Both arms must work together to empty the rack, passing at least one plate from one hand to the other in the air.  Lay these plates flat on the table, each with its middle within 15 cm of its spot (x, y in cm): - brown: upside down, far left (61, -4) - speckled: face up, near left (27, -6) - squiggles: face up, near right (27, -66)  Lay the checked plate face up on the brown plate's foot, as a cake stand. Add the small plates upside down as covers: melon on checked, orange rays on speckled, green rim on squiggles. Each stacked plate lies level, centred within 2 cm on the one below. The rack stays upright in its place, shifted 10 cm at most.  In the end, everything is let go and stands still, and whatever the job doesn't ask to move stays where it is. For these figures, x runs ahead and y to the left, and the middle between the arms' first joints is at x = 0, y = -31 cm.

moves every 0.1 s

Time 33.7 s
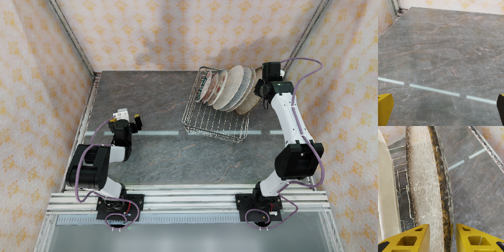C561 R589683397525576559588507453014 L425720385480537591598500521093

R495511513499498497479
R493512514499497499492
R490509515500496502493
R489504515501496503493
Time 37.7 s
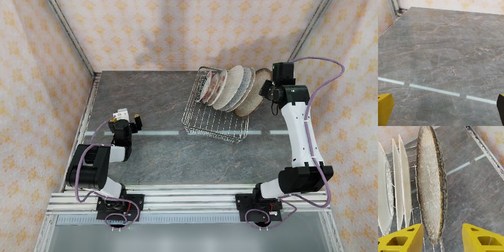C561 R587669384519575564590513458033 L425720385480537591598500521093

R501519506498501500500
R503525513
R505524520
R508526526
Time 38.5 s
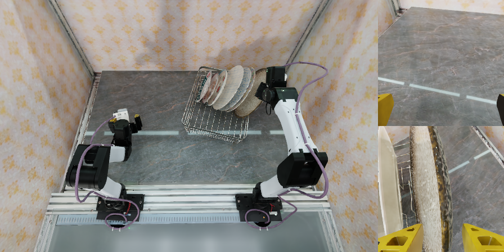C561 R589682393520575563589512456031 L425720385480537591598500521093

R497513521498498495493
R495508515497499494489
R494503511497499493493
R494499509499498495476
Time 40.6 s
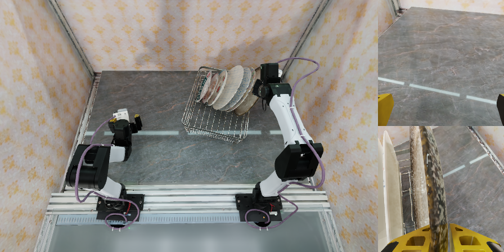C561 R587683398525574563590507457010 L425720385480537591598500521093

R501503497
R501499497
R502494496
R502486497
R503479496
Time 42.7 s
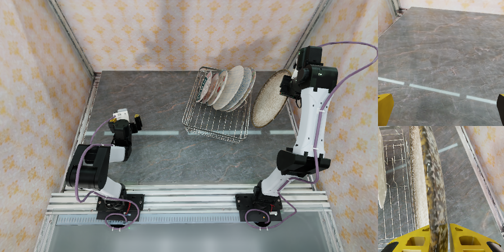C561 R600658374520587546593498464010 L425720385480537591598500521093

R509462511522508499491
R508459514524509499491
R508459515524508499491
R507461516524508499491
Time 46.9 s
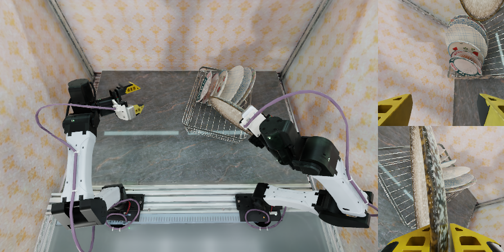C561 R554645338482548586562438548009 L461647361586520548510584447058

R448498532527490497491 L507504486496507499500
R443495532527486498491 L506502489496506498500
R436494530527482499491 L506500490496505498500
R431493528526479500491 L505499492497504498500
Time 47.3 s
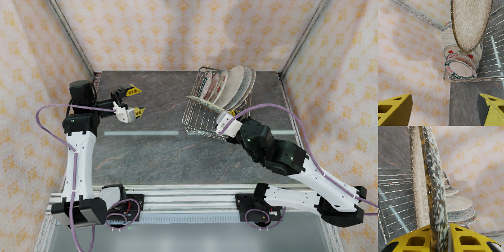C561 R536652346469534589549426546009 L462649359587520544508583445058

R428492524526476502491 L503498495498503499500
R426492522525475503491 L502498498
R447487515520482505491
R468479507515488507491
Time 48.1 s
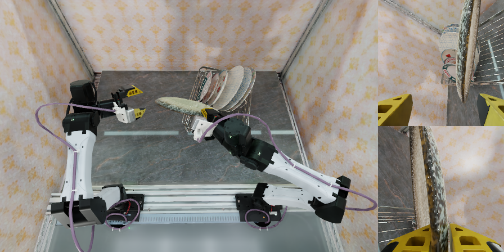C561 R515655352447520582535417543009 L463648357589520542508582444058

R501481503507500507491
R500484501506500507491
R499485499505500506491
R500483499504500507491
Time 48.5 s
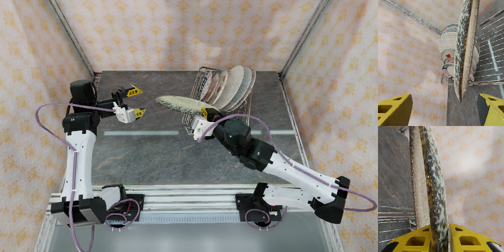C561 R515656353447519583534416541009 L463648357589520542508582444058

R500481499504500508491
R500481500504500508491
R499481499504500507491
R499483500504500507491
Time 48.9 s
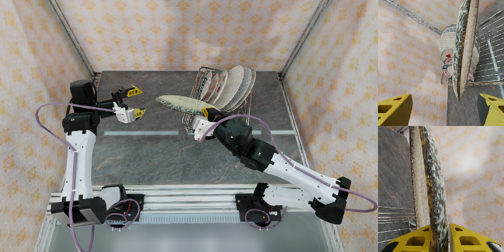C561 R515655352447518583535416541009 L463648357589520542508582444058

R498484501504500506491
R499484502504500506491
R498484501504500506491
R498484501504500506491 L509510499502498499500
R498484501504500506491 L518521497503497498500
R499484501504500506491 L520522500502496498500
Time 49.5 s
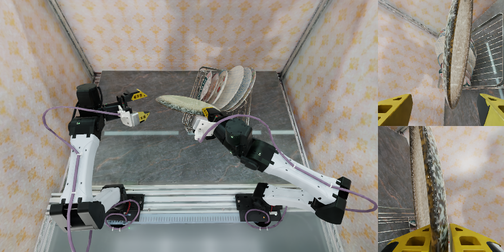C561 R515655352447518583535416541009 L467653355590520539507582443058

R498484501504500506491 L515510508503494499500
R498484501504500506491 L511498516504493500500
R498484501504500506491 L510501517503493500500
R499484502504500506491 L515507520501494500500
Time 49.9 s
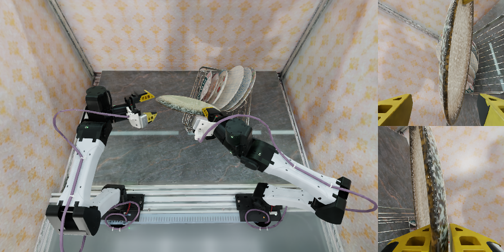C561 R515655352447518583535416541009 L473653356590518540507584446058

R499484502504500506491 L519511523500494499500
R498485501504500506491 L521513525499493499500
R498484500504500506491 L519511524499493499500
R498485501504500506491 L510507520500492499482
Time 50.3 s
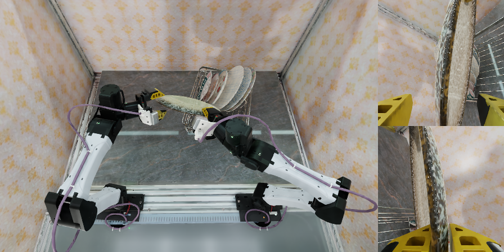C561 R515655352447518583535416541009 L482655360590519539507583445054

R499485502504500507491 L503505517501492499482
R499485502504500507491 L498503513501493499473
R498485501504500506491 L497504510500494499482
R498485500504500506491 L497505508500495500490
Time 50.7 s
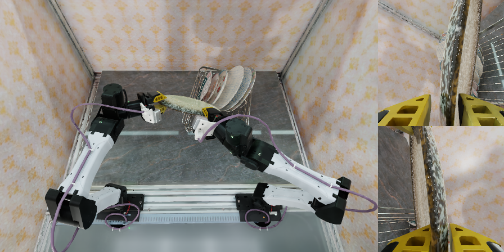C561 R515655352447518583535416541009 L483655362589518541508584446023

R498485501504500506491 L498506508499496500500
R499485502504500506491 L498506507500496500500
R499485501504500506491 L498506506499497500500
R498485501504500506491 L498504504500497500477
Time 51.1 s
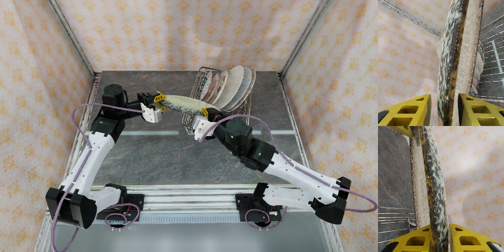C561 R515655352447518583535416541009 L482656364588518543510583445016

R498485501504500506491 L499500502500498499477
R498485501503500507491 L500500501500499500491
R498485501503500507491 L499498501502500500491
R498485501503500507491 L499498501502500500491
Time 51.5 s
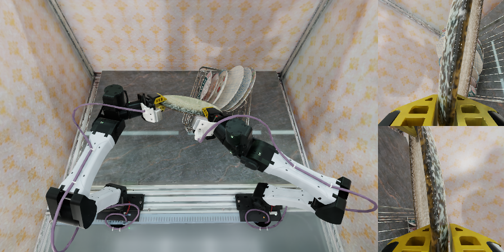C561 R515655352447518583534415540009 L482657364588518543511582444010

R498485501503500507491 L499498501
R498485501503500507491 L499498501
R499485501503501507491 L499498501
R499485501503501507491 L499498501
R499485501503501507491 L500498500
R498485501503500507491 L500498500
R498485501503500507491 L500498500
R498485501503500507491 L500498501
R498485501503500507491 L500498500
R498485501503500507491 L500498500
R498485501503500507491 L500498500
R498485501503500507491 L500498500
R498485501503500507491 L500498500
R498485501503500507531
R498485501503500507531 L500498500
R498489501503500504523 L500497500
R498501500 L500496500504500501491
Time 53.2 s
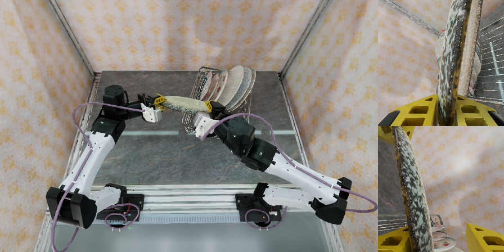C561 R516650353447513584541418539039 L482657364588518543511581442010

R498502501 L500496500504500501491
R498502501 L500497501504500501491
R502501494 L499497501504500501491
R506500488 L500497501504500501491
R521498465 L500497500503500501491
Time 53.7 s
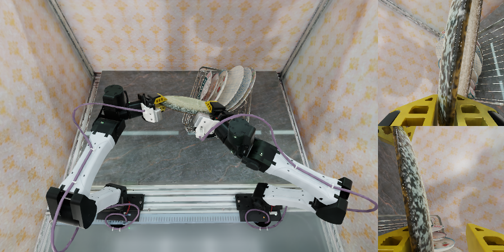C561 R516649351447512584541417538040 L483657363589517542511582444010

R536496444
R558511461498508508490 L485493519503489504491
R500500500500500500489 L500500500500500500491
R500500500500500500494 L500500500500500500491
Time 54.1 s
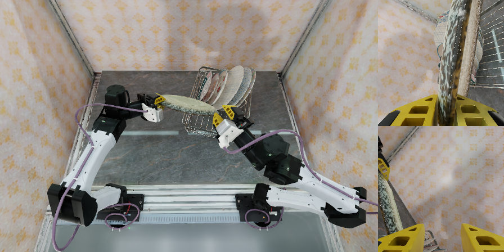C561 R527627339444485582563429530030 L480663368583525549507583445010

R473522518497499488500 L507486489502505496491
R467563519491500476500 L510474486503508493491
R471574514488499472500 L511468486504508490491
R474574513488499472500 L511466486504508489491
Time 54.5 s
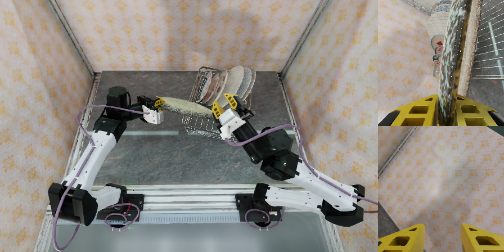C561 R525620341446477581569433527030 L479667368581529550504583445010

R474576513488499472500 L512466486503508489491
R474576513488499471500 L512465486503508489491
R477574512488499472500 L511465487503508489491
R480566510489499475500 L509466488503508489491
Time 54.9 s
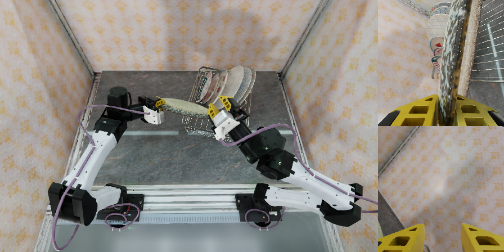C561 R521627343444483581564429529030 L480667367582529549505583444010

R488554506490500478500 L508467489504507490491
R494541502492500483500 L507469490505506492491
R500527500494500488500 L505473492505505494491
R501522500495500490500 L503480494504503496491
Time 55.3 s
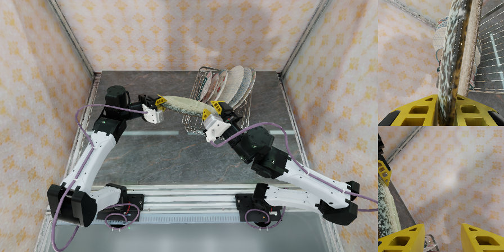C561 R518635344443493582556424533030 L482660365587521545508584446010

R501518500496500492500 L501489497502501498491
R501514499497500494500
R502510499498500496500 L499506503
R502506500499501497500 L498508505498498502491
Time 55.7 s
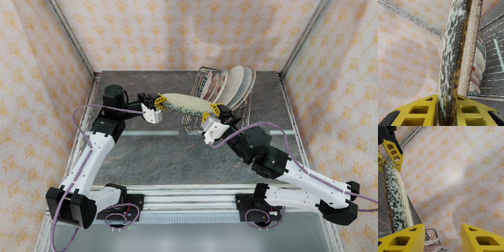C561 R518639344442499582551422535030 L482657364588518544509585448010

R502501500 L498508505498498502491
L498508505498498502491
R501497500 L498508504498498501491
R501497500 L498508504498498501491
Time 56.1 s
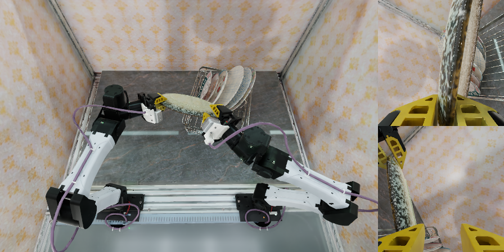C561 R518640344442500582550421535030 L482657364588518544509585448010

R501497500 L498507504498498501491
R529500497496507510500 L485501520501490503491
R558504493492512518500 L472494534503483505491
R579517499489518526500 L463494548504477508491
R586528509488523530500 L457496557506472510491
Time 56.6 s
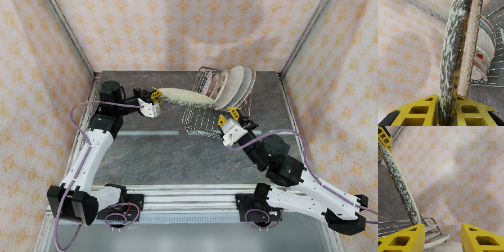C561 R536640342452493588567432531030 L476655372581520555512586451010

R578544520487524531500 L457506559505471512491
R568553524487523530500 L458516557503471513491
R563553523488520532500 L460520556502472513491
R560547520492517535500 L459519556503472514491
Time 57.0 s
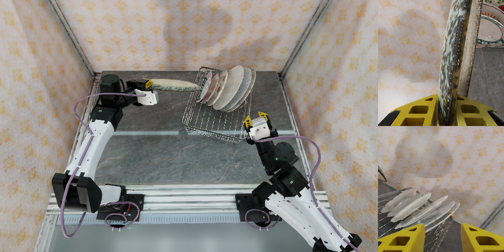C561 R565658350487496599589456510030 L466662388561529574515587454010

R559542518494515537500 L459515556505472515491
R556540518496513538500 L457508556508472515491
R553537519498512538500 L456503556510471516491
R551535520500511537500 L456497557512471516491
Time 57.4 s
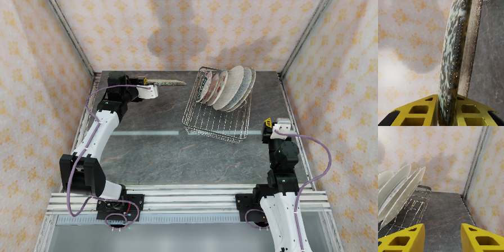C561 R590674355517505598598487484030 L456675402537542583512586451010

R527521517502503528500 L456491559515471516491
R505507513504497518500 L456486561517471516491
R488492508507492509500 L456483563518471516491
R489487505508494505500 L455482564519471516491
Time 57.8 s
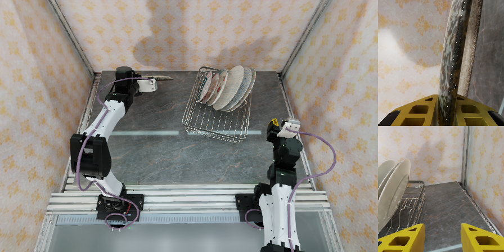C561 R596680357521510597598504479030 L446685418510547588509587452010

R492490504506495503500 L465474547519478513491
R493493503505496502500 L474466529518484509491
R495495503503497501500 L483459514517490506491
R497498502 L488456511517493504491
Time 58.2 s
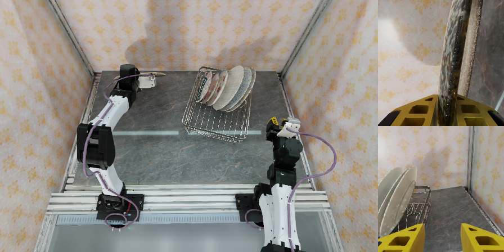C561 R594677358517506598598507483030 L441688425497546589508589455010

L490457511516494503491
L490458511516494503491
R501503501 L490460510515494503491
R501503501 L492465509514495502491
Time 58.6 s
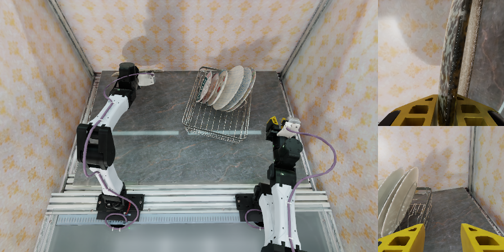C561 R594677358516506598598507483030 L439683426493541591507591460010

R500502500 L495473506511497501491
L498480504508499500491
L500484503507500499491
L501485503507501499491
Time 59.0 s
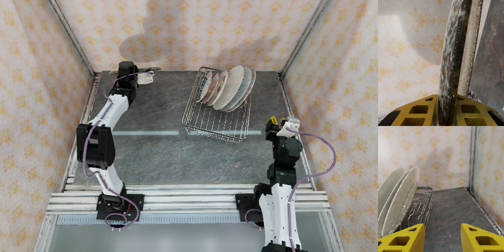C561 R594677358516506599598507484030 L438681427490538592506592462010

L501485503507501498491
L501485503507501498491
L502485503507501498491
L502485503507501498491
L502485503507501498491
L502485503507501498491
L503485503507501499491
L503485503506501499491
L502485503506501499491
L501500504507500499491
L502515505507500499491
L502529505506500499491
L501541505505500499491
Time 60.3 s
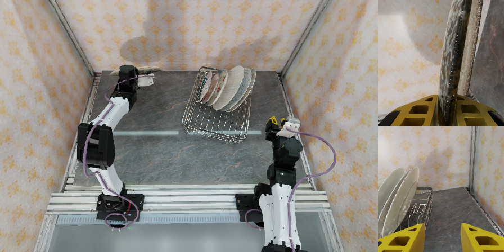C561 R594677358516506599598507484030 L438686426490536593506593465010

L502539506504500499491
L502535508504500499491
L503544500500500499491
L505557491496500499491
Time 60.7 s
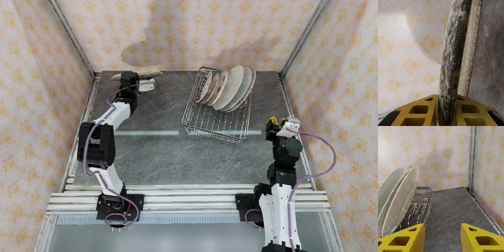C561 R594677358516506599598507483030 L438692425491534593506594466010

L505573484490500499514
L506581480485501499507
L506581483484500499513
L504597479477500499500
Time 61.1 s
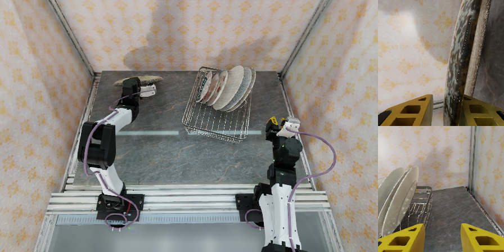C561 R594678358516506598598507483030 L439697423492531595507595470022

L503612478470500499512
L502625477464500500508
L500633477460500501517
L499634476458500501513
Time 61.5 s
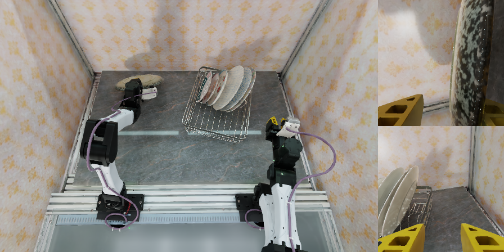C561 R594678358516506598598507483030 L440705423492536593508593464041

L499619475461500501517
L499602474465500501510
L499589474469501501505
L499583475471501501500
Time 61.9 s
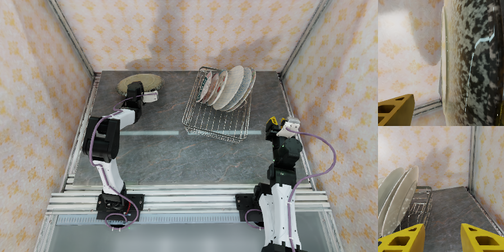C561 R594678358516506598598507483030 L440712423492543590508590458054

L499584475471501501500
L500584475471501501500
L500579471472500501512
L499566469475500502512
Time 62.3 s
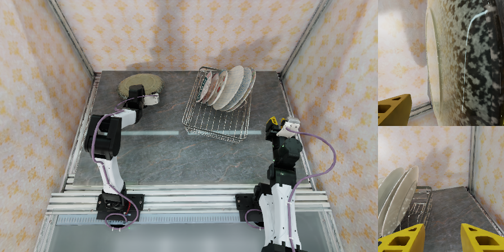C561 R594678358516506598598507483030 L441720422494550586509586450063

L499551463480500502507
L498544457482500502500
L498543452482500503500
L500533454485500503500
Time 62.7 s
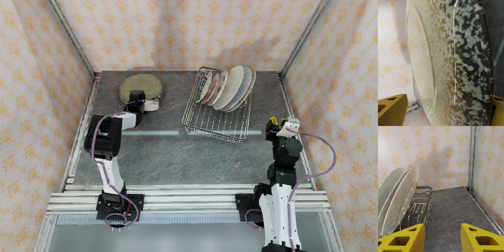C561 R594678358516506598598507483030 L440727415494557582509582444067

L501523457489500502500
L500519458490499502500
L499502459490499502500
L497491458489498503500
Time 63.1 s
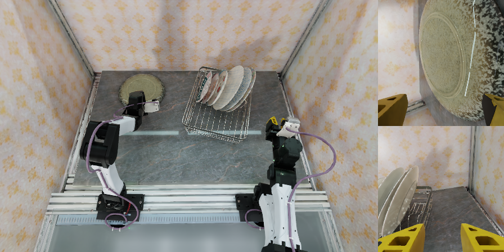C561 R594678358516506598598507483030 L443717412496550586510586450067

L519495454484497497460
L540508450478496492460
L559520450474495487471
L561521453473493486492
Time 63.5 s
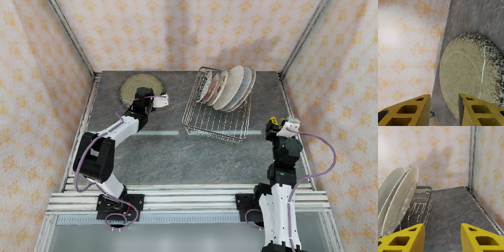C561 R594678358516506598598507483030 L462700406509545589522586454022

L556521455474490485500
L552520457476489486500
L551524459477488487500
L552527461477488488500
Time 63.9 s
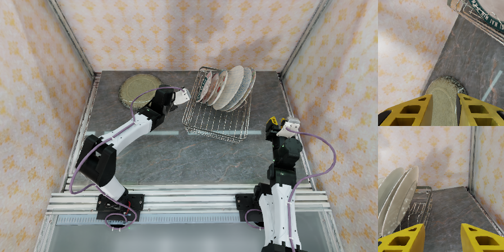C561 R594678358516506598598507483030 L489686399523543587545575451020

L554533465477487489500
L555543469477487491500
L555554471477487493500
L555558473478487495500
